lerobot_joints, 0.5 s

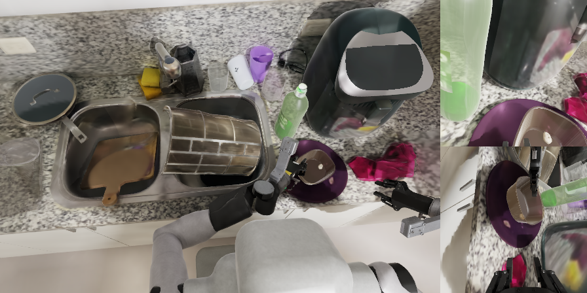R joints -82 43 81 -116 21 -42 58, 253 -396 290, 61 53 -59, 69 2 73, 30. L joints -34 10 67 -107 -69 31 45, 401 -199 210, 59 -66 -47, -62 -74 26, 23. Camera 37 116 1123, 44 -4 -90, -9 -100 0
{"right_j1.pos": -81.6, "right_j2.pos": 42.6, "right_j3.pos": 80.9, "right_j4.pos": -116.1, "right_j5.pos": 20.8, "right_j6.pos": -42.4, "right_j7.pos": 58.3, "right_grip.pos": 42, "left_j1.pos": -33.8, "left_j2.pos": 9.7, "left_j3.pos": 67.3, "left_j4.pos": -106.7, "left_j5.pos": -69.4, "left_j6.pos": 30.8, "left_j7.pos": 45.1, "left_grip.pos": 32}

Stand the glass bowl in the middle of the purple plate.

{"right_j1.pos": -81.6, "right_j2.pos": 42.6, "right_j3.pos": 80.9, "right_j4.pos": -116.1, "right_j5.pos": 20.8, "right_j6.pos": -42.4, "right_j7.pos": 58.3, "right_grip.pos": 43, "left_j1.pos": -34.6, "left_j2.pos": 9.9, "left_j3.pos": 63.5, "left_j4.pos": -114.0, "left_j5.pos": -75.6, "left_j6.pos": 37.0, "left_j7.pos": 52.3, "left_grip.pos": 34}
